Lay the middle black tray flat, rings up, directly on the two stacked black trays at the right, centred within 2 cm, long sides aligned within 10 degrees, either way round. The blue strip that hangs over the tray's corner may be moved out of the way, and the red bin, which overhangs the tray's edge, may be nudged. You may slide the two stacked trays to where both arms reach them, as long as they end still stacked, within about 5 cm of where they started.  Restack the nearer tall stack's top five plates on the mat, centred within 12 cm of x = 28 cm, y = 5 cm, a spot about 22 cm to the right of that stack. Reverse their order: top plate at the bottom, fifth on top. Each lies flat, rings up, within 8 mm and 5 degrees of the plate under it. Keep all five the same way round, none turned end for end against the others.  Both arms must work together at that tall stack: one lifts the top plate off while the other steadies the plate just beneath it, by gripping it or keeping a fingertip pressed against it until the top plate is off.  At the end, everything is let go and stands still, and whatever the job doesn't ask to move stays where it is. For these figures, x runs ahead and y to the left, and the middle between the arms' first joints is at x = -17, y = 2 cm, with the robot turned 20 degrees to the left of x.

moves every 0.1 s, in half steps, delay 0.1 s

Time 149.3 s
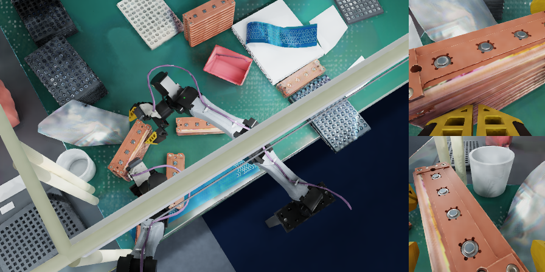C572 R441806351424533443440500580092 L439811322443542571579503561000

R500510500499500497475 L496496503
R500508500499500497461 L496498503
R502508501499502497468
R502508501499502497469
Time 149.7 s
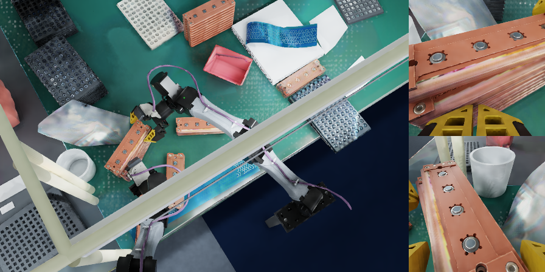C572 R441807350425532443440500580074 L438811322443542571579502562000

R502508501499502497469
R502492501503502499490
R502476501504502502490 L500500500
R504448500508502506490
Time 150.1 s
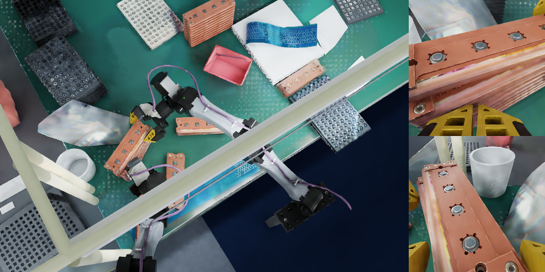C572 R441807350425532443440500580073 L438811322443542571579502562000

R505422498510502510490
R530406503511510513490 L499500502
R554388508514518516490
R555384511514520516471
R557388530518526521474 L501506498
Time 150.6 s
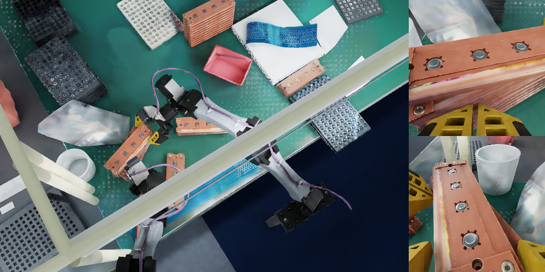C572 R446805347424533444442504581068 L438810323443541571579502562000

R565400548520532522474 L502506496
R583416553516538517474 L502506496
R555414550517532520490 L502506496
R553410546520532522490 L502506496
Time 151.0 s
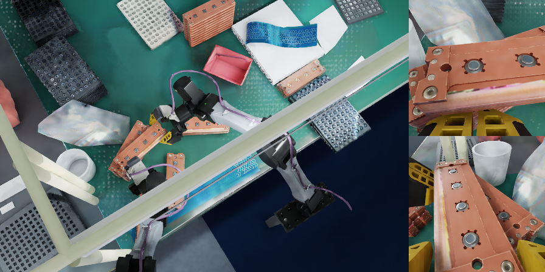C572 R458804350418535454453505588068 L438810323443541571579502562000

R557412542520532522490 L500506496
R579418539517536518490 L499506497
R556410543518530521490 L499506497
R556408548520532522490 L499506497
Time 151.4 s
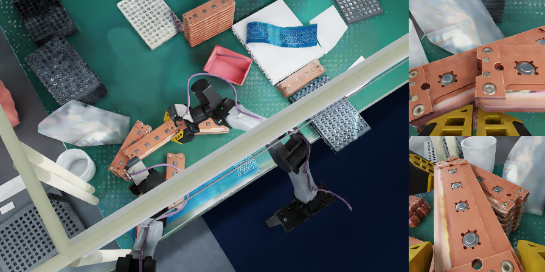C572 R470804353412535468468506594068 L438810323443541571579502562000

R562414546521534520490 L499506497
R582424541518538517490 L499506497
R560420541520530517490 L499506497
R558418544522532518490 L511510492
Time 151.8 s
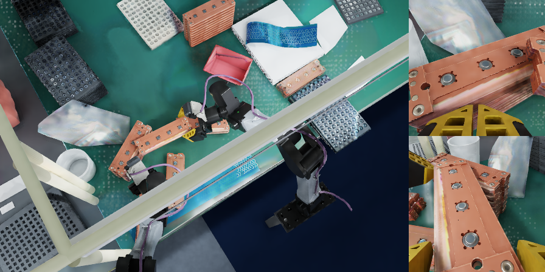C572 R479803356409535479479506598068 L438810323443541571579502562000

R562424544522534518490 L520514488
R584432542519538515490 L529516484
R562430542521532516490 L525516484
R558438544524532515490 L511518488
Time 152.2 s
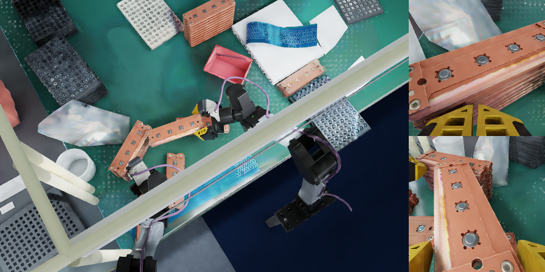C572 R490803359407536491493507600068 L440811323444542572580503560000

R560452541524532515490 L493520492
R578468541520536513490 L486524493500494500500
R575482547520536513490 L490520493
R563488547525532513490 L492512494
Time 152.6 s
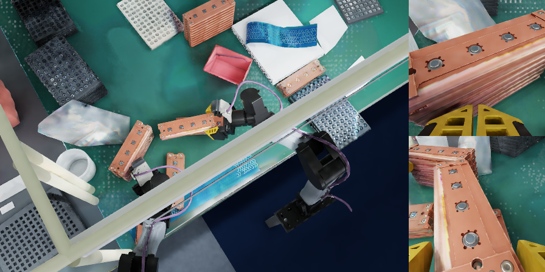C572 R502808361407537505509508599068 L441814322445543572580504560000

R550492542527528514490 L494504494
R538494538527524514490 L496506495
R529494540527520514490 L497506494
R521496541526516511490 L497506494
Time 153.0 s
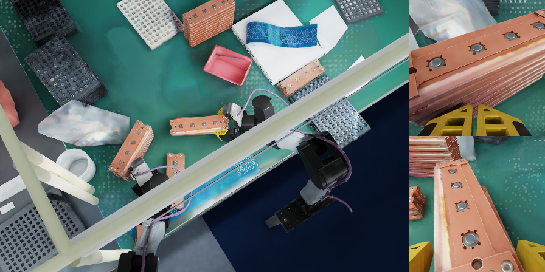C572 R509815363408536514518507598068 L440814323445542572580503560000

R518494539524516510490 L497506494
R515482535524514510490 L496504495
R510478532524512510490 L496502495
R508476532522510509490 L496500498
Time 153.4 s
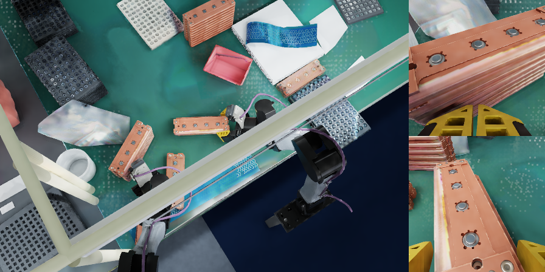C572 R511820364408536516520506598068 L440815322445543572580503560000

R506478531520510509490
R507482529519510508490
R508482527519510508490
R508484527519510508490
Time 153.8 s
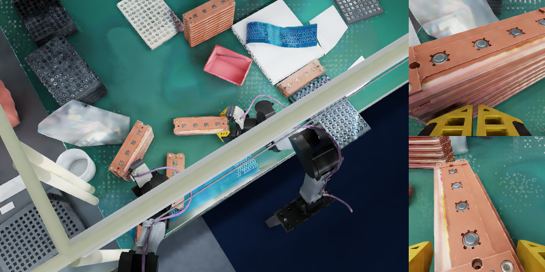C572 R510822364408535517520505598068 L440815322444542571579503561000

R508478527519510508490
R507472529519510508490
R507466529519510508490
R507466529519510508490
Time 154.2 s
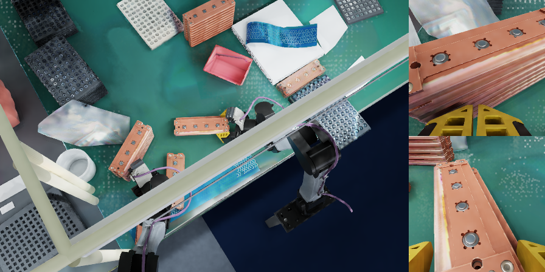C572 R511824364408535517520505598068 L440815322444542571579503561000

R508468527519510508490
R508468527517510507490
R506470523515508506490
R502474517513506505490
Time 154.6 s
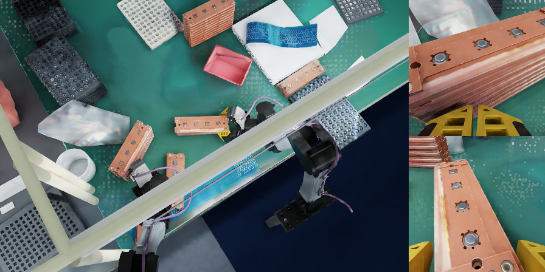C572 R511823366408533520523503597068 L440815322444542571579503561000

R500478509509502505490
R500480504507502504490
R499486502
R499488502
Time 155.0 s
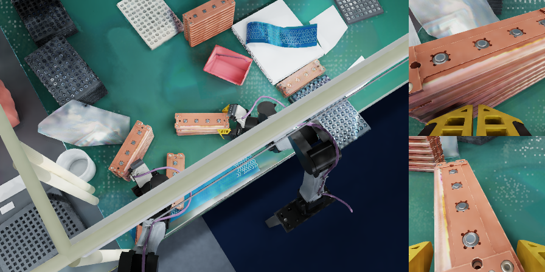C572 R512821367408531523524499597068 L440815322444542571579503561000

R497488501
R498490499
R498494499
hold
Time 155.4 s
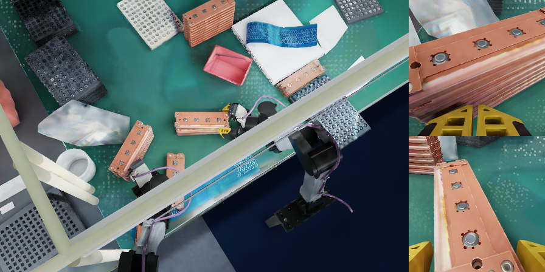C572 R512820368408530524525498597068 L440815322444542571579503561000

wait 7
R500508500496496498490
R503516499495494497490
R501520498493490496490
R503526499491488495490
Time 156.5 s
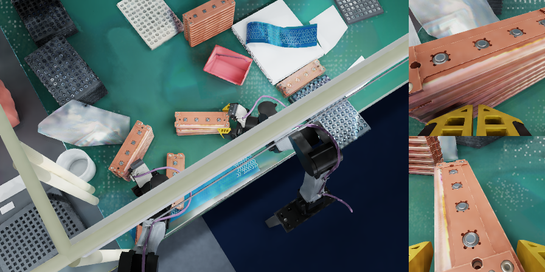C572 R512820368408530524525498597068 L440815322444542571579503561000

R501526498493486496490
R498522499495488497490
R496520498495488497490
R496520498495490497490
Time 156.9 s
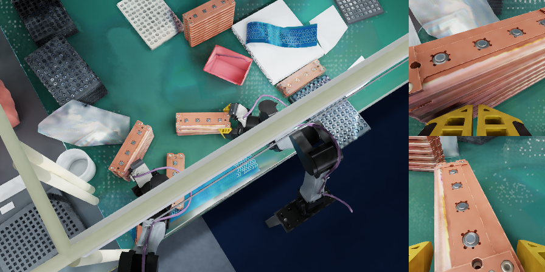C572 R512821368408532522524500597068 L440815322444542571579503561000

R496518500496490500490
R496516500496492500490
R498514499496492500490
R499506497
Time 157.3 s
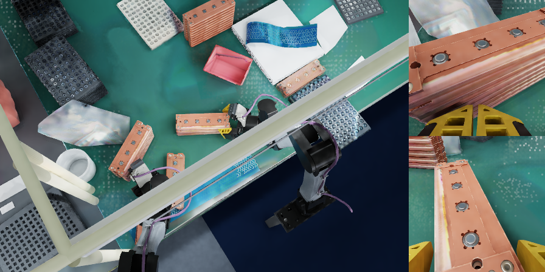C572 R512823368408533520521501598068 L440815322444542571579503561000

hold
hold
R499504497
hold
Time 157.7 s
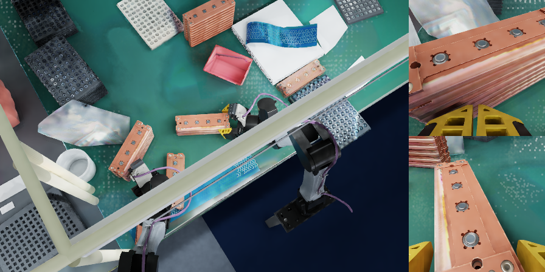C572 R512823368407532517519502598068 L440815322444542571579503561000

hold
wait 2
R500508500
R500514500
R500518500
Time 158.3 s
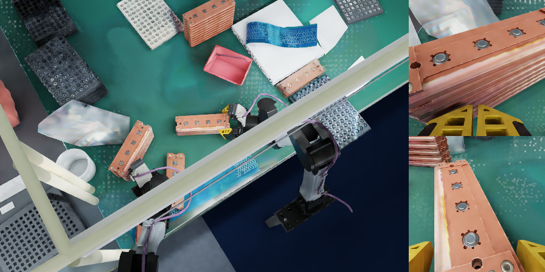C572 R512825367407533517519503598068 L440815322444542571579503561000

R499512502
R499508502502502501526
R500506500500502500526
R500506500500502500521
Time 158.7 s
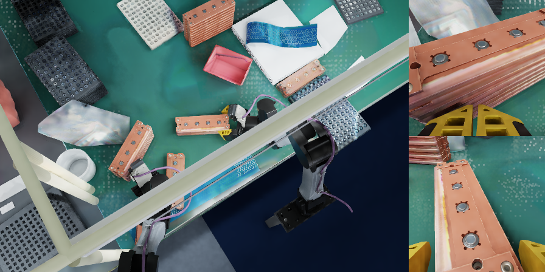C572 R512825368407532516518502598081 L440815322444542571579503561000

R503508499
R503510499
R503512499497504496500
R503480499497504496500
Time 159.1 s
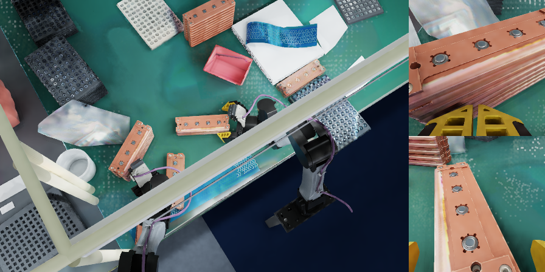C572 R512825368406531517518501598092 L440815322444542571579503561000

R503450499
R503450499
R488430498499498497500
R473430495497494496500
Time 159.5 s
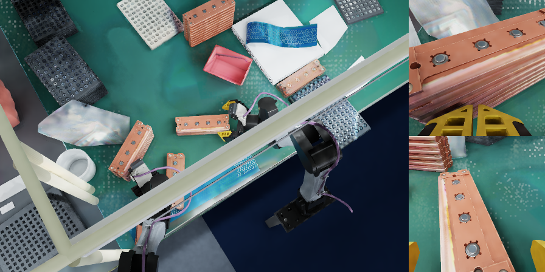C572 R512820368406531517518501598092 L440815322444542571579503561000

R469434490496494495500
R457432479496488495500
R450438476494486494500
R444440477494484494500
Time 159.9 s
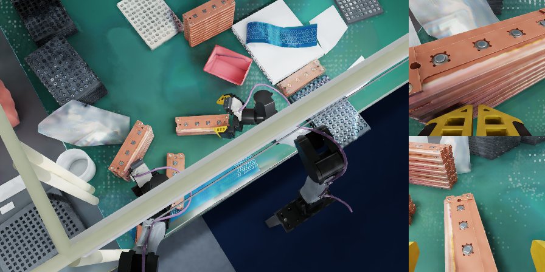C572 R504808368405530511512500599092 L440815322444542571579503561000

R436444475496480495500
R432448475497476496500
R430454474498474495500
R424476473498470495500
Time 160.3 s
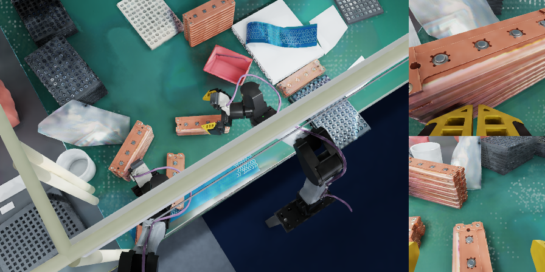C572 R492796367404528502501497600092 L440815322444542571579503561000

R421502474496468491500
R424516473496466491500
R421516474498466492500
R421512474498464495500
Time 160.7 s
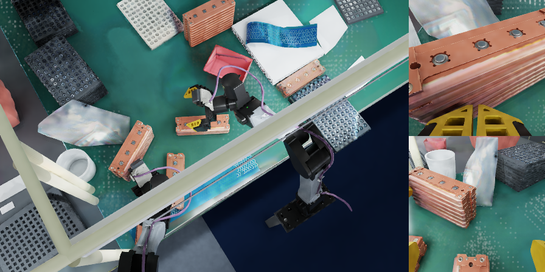C572 R478795366405529488486495599092 L440815322444542571579503561000

R424510473500464496500
R425512471500464496500
R425516471498462495500
R429516471498464495500
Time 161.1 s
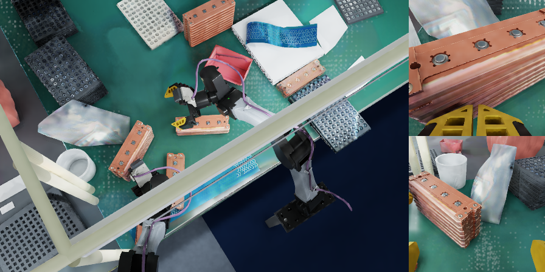C572 R466794366407528475472491596092 L440815322444542571579503561000

R429522467498462492500
R431526459496462491500
R437528457494464490500
R453540443491470486500
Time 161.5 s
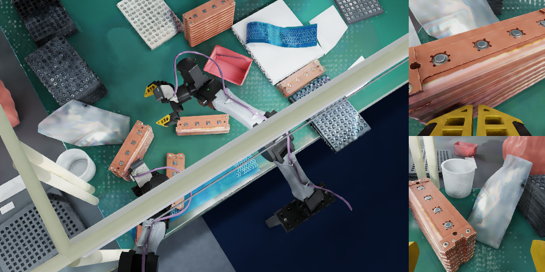C572 R449793365413528460455485588092 L440815322444542571579503561000

R470548437486474484500
R481548438486478484500
R487538448487484486500
R492534455489486487500 L498500499
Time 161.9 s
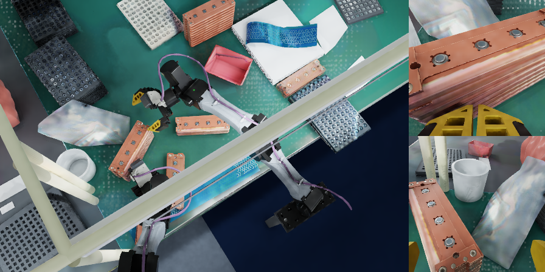C572 R444797360417529452447487584092 L440815322444542571579503561000

R495530459490490488500 L497500501
R496526461491490491500 L495500502
R497526462490490488500 L495500502
R496530464490490488500 L495500502
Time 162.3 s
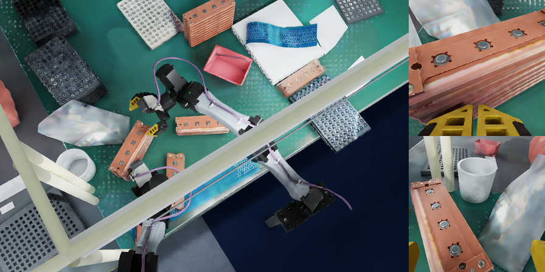C572 R442799356419530449444489582092 L439815322443542571579503561000

R498530465490492490500 L496500503
R499532463490492490500 L498500504
R502528467490492490500 L500500504
R502524471491494491500 L502500505
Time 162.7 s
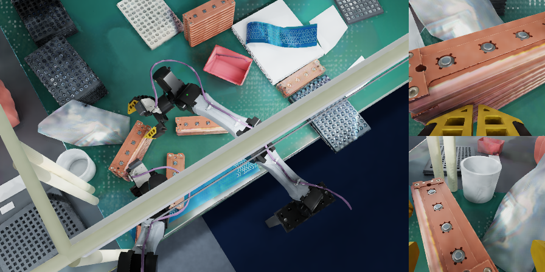C572 R441801354421531447442490581092 L438815322443542570578503562000

R504522475491494491500 L502502505
R505522478491494491500 L501502503
R504522480491494491500
R504522480491494491500
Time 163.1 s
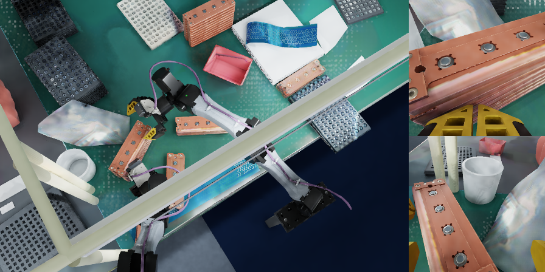C572 R440801353421531447442491581092 L438815322443542570578503562000

R505518482493496492500
R505510487496496495500
R504500493
R504498497
